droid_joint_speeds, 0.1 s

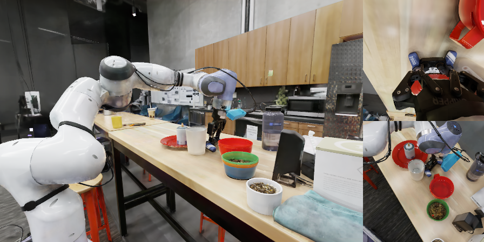R joints -151 -50 106 -83 60 90 -126, 656 -170 49, 5 24 -97, -99 17 0, 64. Camera -183 -482 289, 85 51 -16, 51 -86 -4

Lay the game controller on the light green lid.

[-0.03, 0.02, 0.01, 0.05, -0.02, -0.03, 0.03, 0.72]
